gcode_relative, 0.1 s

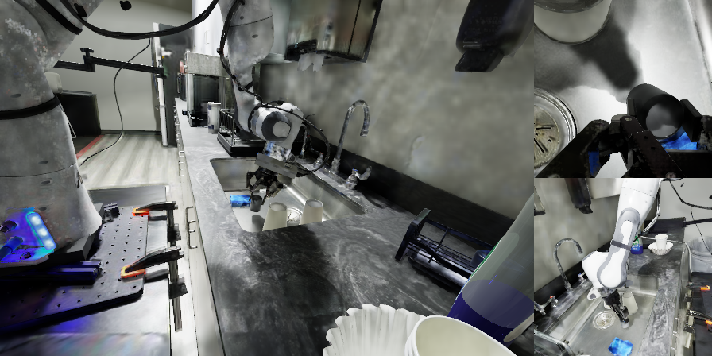R 496 151 -81, -28 0 -96, -86 44 25, 44. Camera 205 -476 299, 42 82 -39, 90 -41 11

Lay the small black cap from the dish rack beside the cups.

G91 G1 X-0.4 Y-0.1 Z-3.7 A0.1 B0.2 C0.2 S4.0
